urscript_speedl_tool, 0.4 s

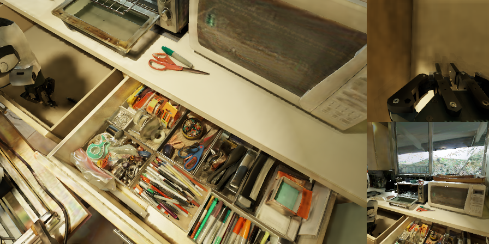R -585 710 459, -16 97 -17, 47 22 86, 23. Camera 757, 0 89 45, 100 0 0

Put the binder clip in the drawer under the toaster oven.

speedl(in_tool([0.000, 0.000, -0.002, 0.00, 0.00, 0.00]), a=5)
rq_move(254)
